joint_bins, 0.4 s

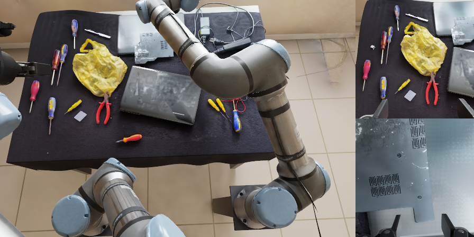R joints -62 -148 -40 -81 89 -57, 816 -19 77, 2 0 -100, 100 -9 2, 56. L joints -44 -53 -111 -85 71 42, 373 366 414, 47 0 -89, -1 -100 -1, 88. Camera 23 -15 953, 35 -1 -94, -4 -100 0

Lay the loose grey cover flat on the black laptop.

127 126 131 126 128 123 164 128 128 128 128 128 128 255
